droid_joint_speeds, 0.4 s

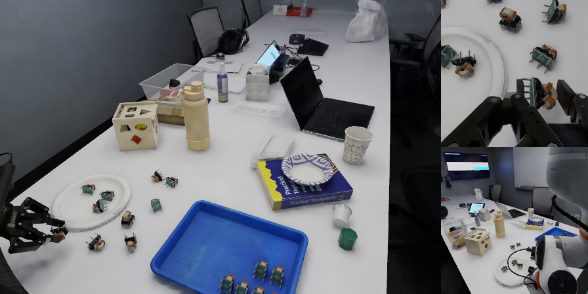R joints 61 30 -7 -146 -77 137 8, 303 194 73, 53 -49 -70, -79 -58 -19, 41. Camera 20 -385 641, 76 34 -56, 38 -92 -4

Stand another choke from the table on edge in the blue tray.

[-0.04, -0.11, -0.04, -0.09, -0.04, 0.07, 0.15, 1.00]
